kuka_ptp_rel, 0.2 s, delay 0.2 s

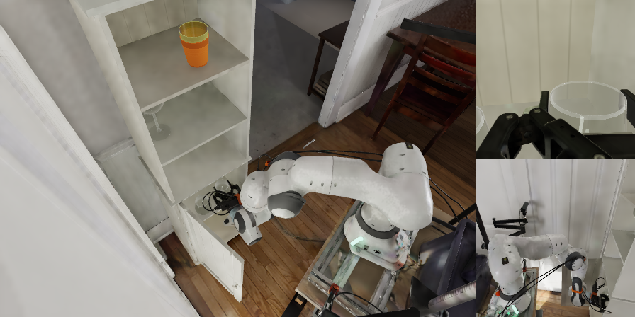R joints 26 96 -4 -77 -130 101 -2, 638 62 110, 92 -38 -8, -38 -92 1, 73. Camera 99 598 1385, 37 -46 -81, -78 -63 0

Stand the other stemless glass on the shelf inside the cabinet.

PTP_REL {A1 -0.48, A2 0.08, A3 0.42, A4 0.07, A5 -0.61, A6 -0.27, A7 -0.25}
GRIP(32.8)
